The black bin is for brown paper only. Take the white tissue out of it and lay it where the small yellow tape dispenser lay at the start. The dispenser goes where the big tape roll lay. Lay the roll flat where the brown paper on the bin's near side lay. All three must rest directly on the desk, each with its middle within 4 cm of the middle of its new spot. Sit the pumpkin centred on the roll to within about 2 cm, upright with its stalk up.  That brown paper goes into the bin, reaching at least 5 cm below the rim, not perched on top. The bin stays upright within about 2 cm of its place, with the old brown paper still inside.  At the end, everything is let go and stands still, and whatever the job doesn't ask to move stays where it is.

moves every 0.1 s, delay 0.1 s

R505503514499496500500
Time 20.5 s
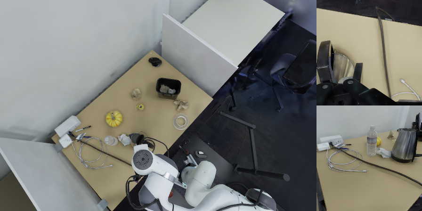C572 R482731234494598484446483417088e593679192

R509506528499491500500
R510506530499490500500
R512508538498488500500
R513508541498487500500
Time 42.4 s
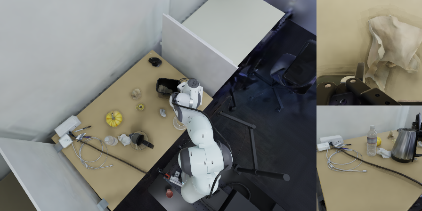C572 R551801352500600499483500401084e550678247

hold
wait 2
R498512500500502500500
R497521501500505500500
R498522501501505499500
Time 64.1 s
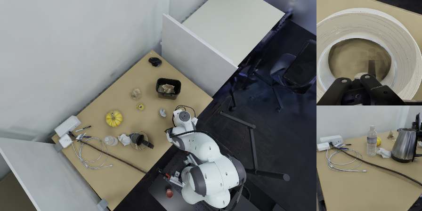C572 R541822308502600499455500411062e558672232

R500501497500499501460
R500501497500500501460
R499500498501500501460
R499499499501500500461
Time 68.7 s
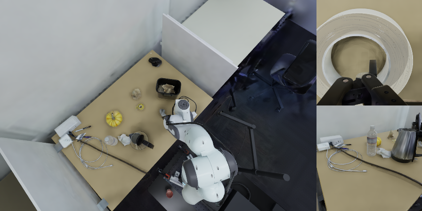C572 R538817325500600500428500431060e552674238

R497516504
R498517504
R499514504
R499512504
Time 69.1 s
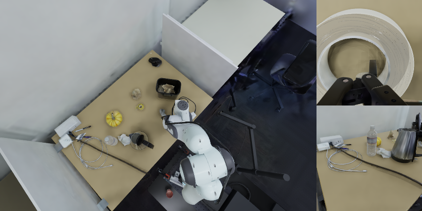C572 R538820325500600500427500431060e550675240

R499509504
R499507504
R499506504
R499506504
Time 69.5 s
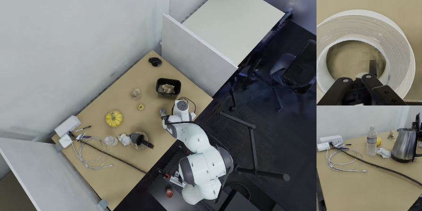C572 R538821325500600500427501431060e549675241

R499505504
R500504504500500500460
R500502504500500500460
R501501504500500500460
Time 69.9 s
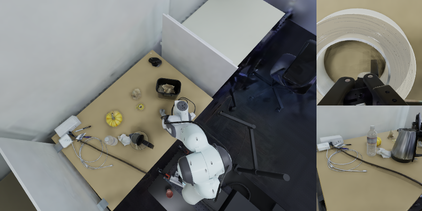C572 R537822325500600500427500431052e548676242

R501499503500500500460
R500499501500500500463
R499499500499500500472
R499499499499500500472
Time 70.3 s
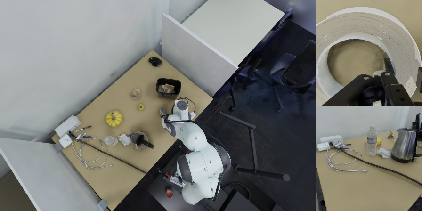C572 R538823326500600501427501431028e547676243

R499499499499500500472
hold
hold
hold
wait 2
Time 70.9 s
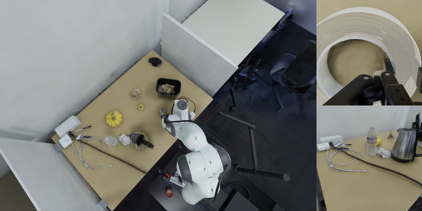C572 R537822326500600500428501431028e547676243

hold
hold
R502484503
R504469506
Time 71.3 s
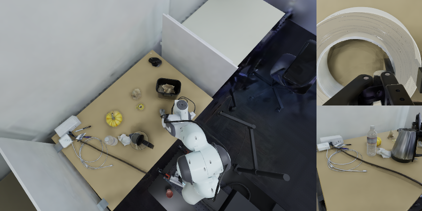C572 R537822326500600500428500431028e547676243

R507466521
R510468532
R511476533
R510493529
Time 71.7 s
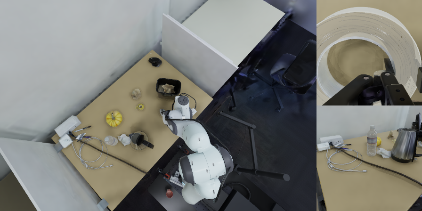C572 R538816331500600499428499431028e549676242

R507507523
R505517519
R502519516
R501518513
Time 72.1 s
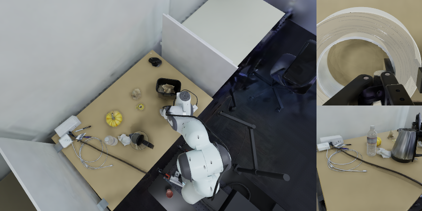C572 R540815337500600499427499432028e547677245

R501514511
R501510509
R501508509503500500490
R501507508504500500490
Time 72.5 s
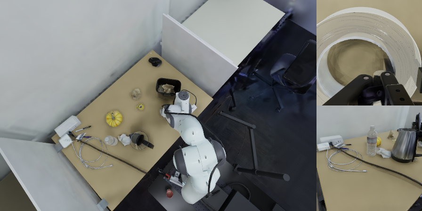C572 R540820338501600497427498431028e544680249

R501508508504500500490
R501509507503500500490
R501507506
R502504507503499500490
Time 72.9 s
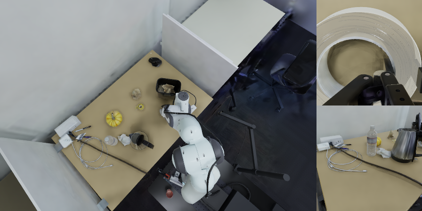C572 R540822339501600498427499432028e543681250

R502503506
R502503505
R502503505
R502503505
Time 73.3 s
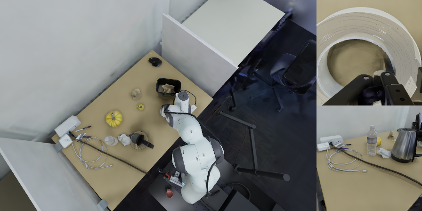C572 R540822339500600498427499431028e543681251

R501503504
R501502502
hold
hold
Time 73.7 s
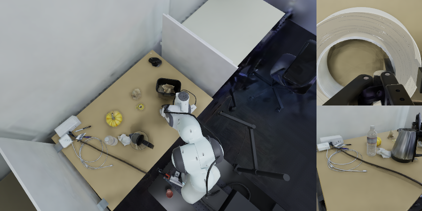C572 R540822340500600500428500431028e543681251

hold
hold
hold
R501501499500501500527
R501501499500501500527
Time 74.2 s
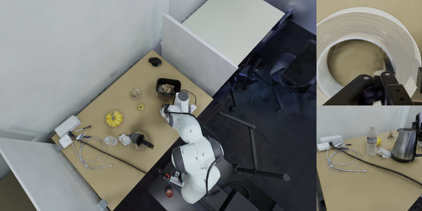C572 R540822341500600500428500431028e543681251

R501500499500500500527
R500499498500500500519
R499482498500500501510
R498465498
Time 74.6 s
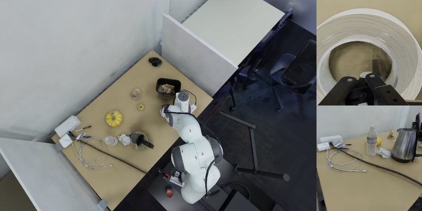C572 R541823341501600501427501431054e543681251

R486450493500495501500
R474439485500491500500
R463443481500489500506
R458451478501488500506
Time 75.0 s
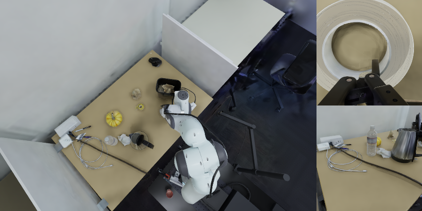C572 R538816342500600502431502428055e545679247

R459462476501488499500
R471474478500491498500
R470481482500491498500
R467484487500491498500
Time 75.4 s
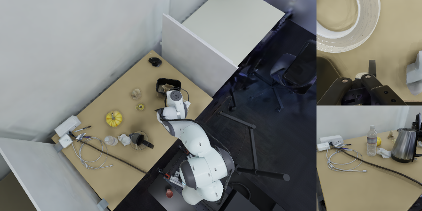C572 R523803338498600505443503418061e550674238

R462484491500489498500
R469486493500491498500
R467488499500490498507
R466492503501488498507
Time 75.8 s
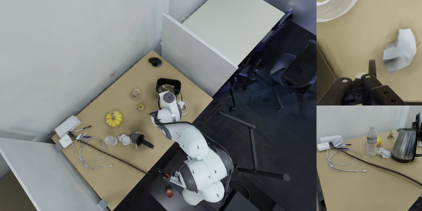C572 R512801336497600507451504413062e548674237

R461495507501486497505
R467498507500489497500
R465502510500489497500
R463505512500488498500
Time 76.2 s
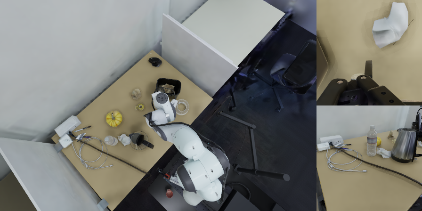C572 R501800337496600509461507408068e545675238

R457507515500487499500
R464506513500489499500
R462507515501489499507
R460508516501488499507
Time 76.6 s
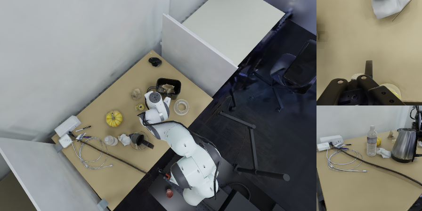C572 R490802339495599509473508404068e539678241

R456508517502487500505
R461507515501489500500
R465507515501491500500
R470506514501492500500
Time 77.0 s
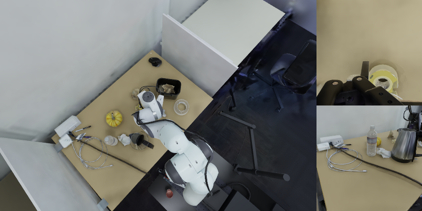C572 R479805342494599510484509402074e533681245

R474504514501492500500
R477503512501493500500
R480502511501494500500
R484501510501496500500
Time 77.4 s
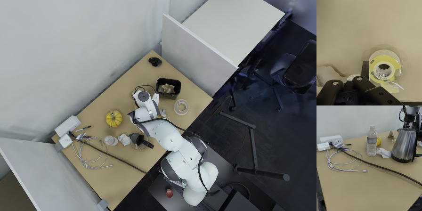C572 R471807344493599510491510401074e529685248

R486500509501496500500
R487499508500497500500
R488499508500497500500
R488499507500497500500
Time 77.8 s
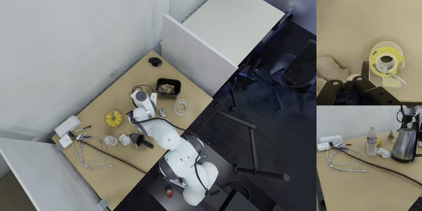C572 R468808345492599511495511401074e527686249

R490499506
R493498505
R495497504
R497497504
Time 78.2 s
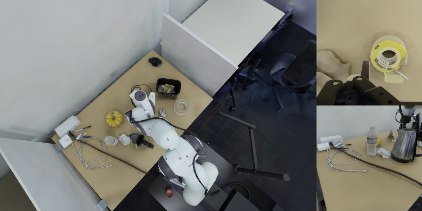C572 R466809346492599511497511401074e526687250

R497496503
R498497502
R499498500
hold
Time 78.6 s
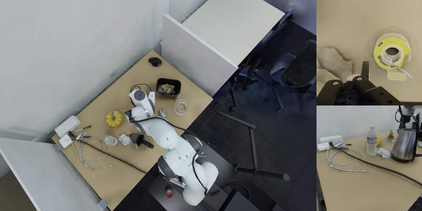C572 R465808347492599512497512401074e525688251

hold
hold
hold
hold
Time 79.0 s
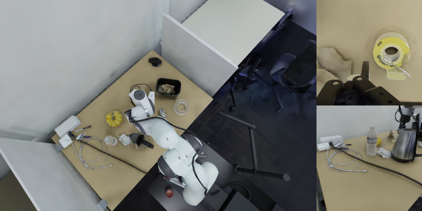C572 R465808347492599511497511401074e525688251

R498511505495500496500
R497520509490500493500
R496520511491500493500
R494524513495501495500
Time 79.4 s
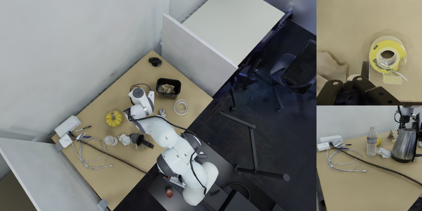C572 R465810346496600505498505400074e524690253

R494525511497501497500
R495523508
R496519506
R498514506499500499500
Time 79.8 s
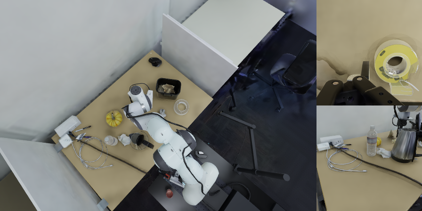C572 R464817349499600501497501400074e520696257

R498511505
R499509504
R499509502
R499509502
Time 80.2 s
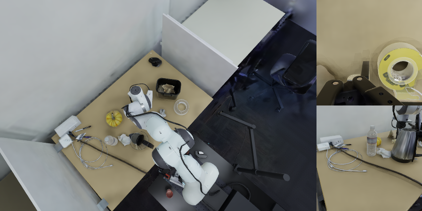C572 R464821350500600500498500400074e518699259

R499508502
R499505503
R499502503
R499500504
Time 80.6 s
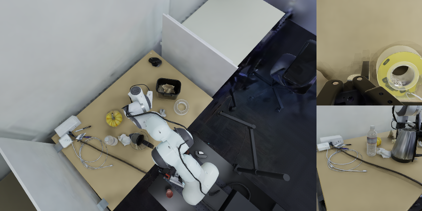C572 R464823349500600498498498400074e518700260

R498500503
R499500503
R499501502
R500501501501501500460
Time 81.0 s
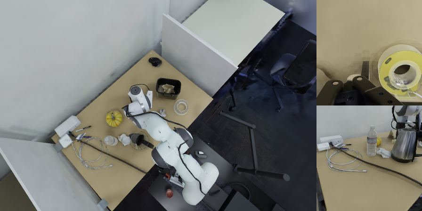C572 R464823350500600499498499400074e518700260

R500501500501501500460
R500501500501501500460
R500501499501501500460
R501501498500501499460
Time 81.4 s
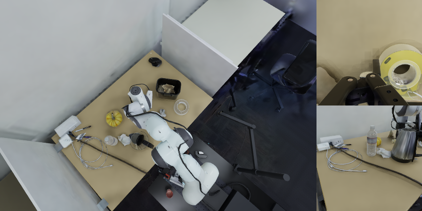C572 R463823350500600500498500400053e518700260

R501501498500501499460
R501501498500501499460
R501501498
R501501498
R501501498
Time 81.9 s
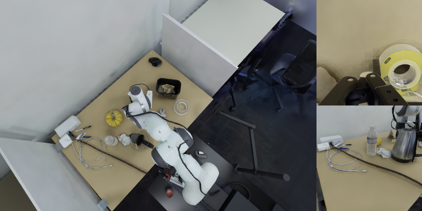C572 R463823351500600500498500400053e517700260

R501501498
R501501498
R504485497
R506469496
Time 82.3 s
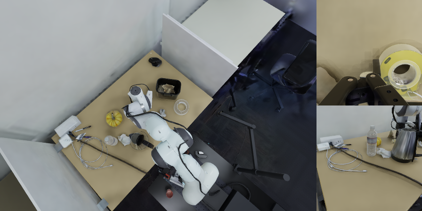C572 R463823350500600500497500400053e518700260

R524456489500507499490
R542445481500513499490
R554451475499515499490
R558460470499514499490
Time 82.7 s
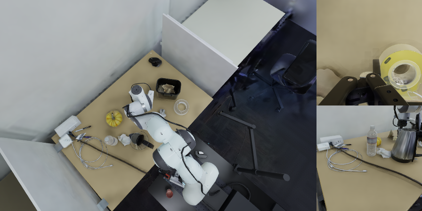C572 R465818350499600501491501400053e519697258

R557471467499513499490
R543480473499509499490
R540485475500509500490
R541486477501510500490
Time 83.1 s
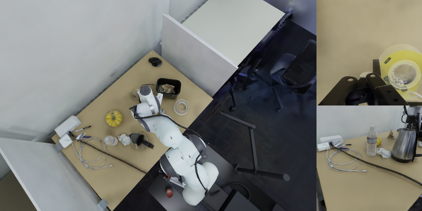C572 R482809343500600499475499403053e529686250

R546487478502511500490
R537487482502509500490
R538486481502509500490
R539486480502510500490
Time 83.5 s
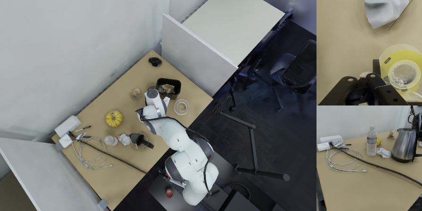C572 R492809339500600499466499406053e534682247

R545487479502511500490
R536488483501508500490
R537488482501509501490
R539489482502510501490
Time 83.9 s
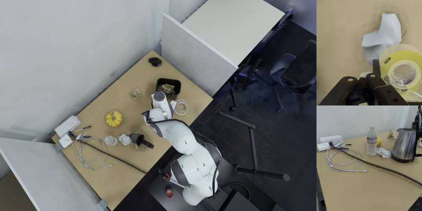C572 R504808333501600499455499411053e541677242

R545490481502511501490
R537490485502509501490
R538491484502509501490
R540492484502510501490
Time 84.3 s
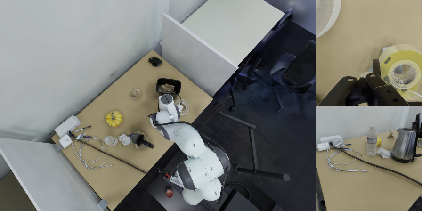C572 R514808329501600499445499416053e547675238

R545494483502511500490
R536494486502509501490
R537496486502509501490
R538498486502510501490
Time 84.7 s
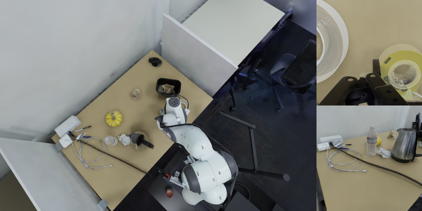C572 R526809324501600498436500423053e553673235

R543501485502511501490
R535499488502508501490
R535503488502509501490
R533506490502509501490
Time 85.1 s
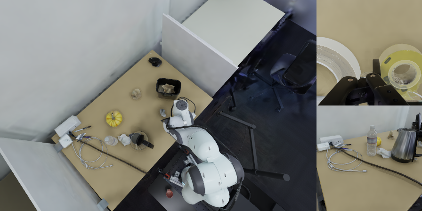C572 R536812320501600498428499430053e557672233

R533509490502509500490
R526506493502507500490
R520507496502504500490
R514508499
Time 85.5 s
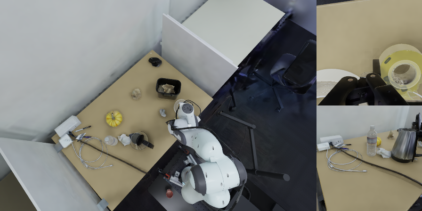C572 R545816317500600499422499437053e559672232

R512510501
R510509502
R508510503
R506509505
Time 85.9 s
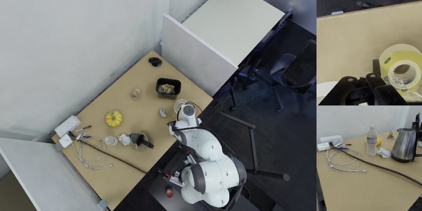C572 R547819316501600499421500439053e559672233

R505506505
R504506506
R502506506
R502506506
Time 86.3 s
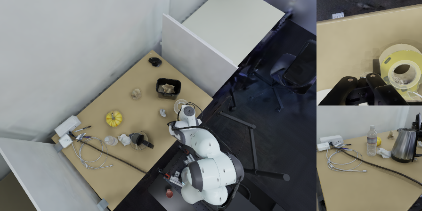C572 R548821315501600499420501439053e557673235

R501507505
R500505505
R500503505
R500501505
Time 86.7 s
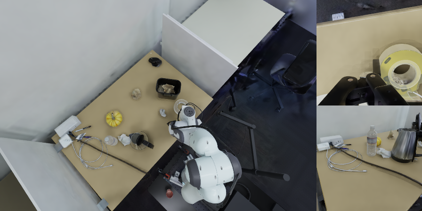C572 R548823316501600500420501440053e555673237

R500500505
R500500505
R500500505
R500500505
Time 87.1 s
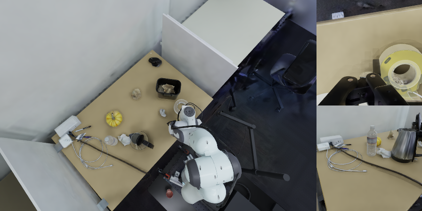C572 R548823316501600500421500439053e555673237

R501500504
R501500503
R501500503
R501500502
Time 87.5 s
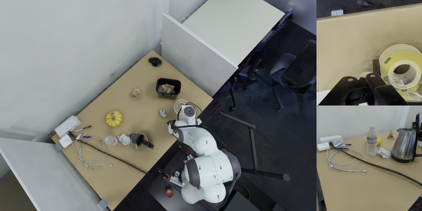C572 R548823316500600500422500438053e555674237

R501500502
hold
hold
hold
